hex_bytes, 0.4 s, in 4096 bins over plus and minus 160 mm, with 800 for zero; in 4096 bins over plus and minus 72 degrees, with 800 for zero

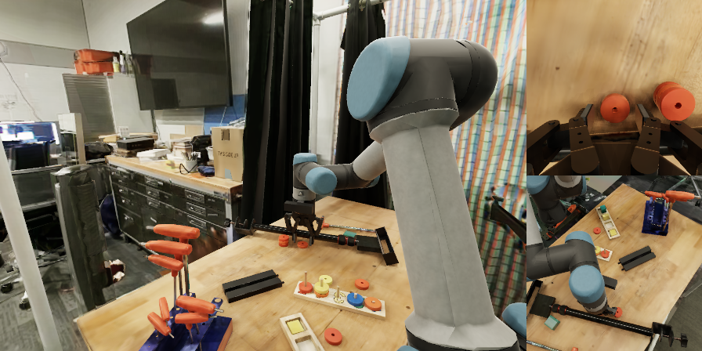R 132 439 826, 0 100 0, -92 -1 40, 48. Camera 465, 0 24 97, 100 2 0

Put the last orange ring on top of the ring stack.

8008038048008008006F9
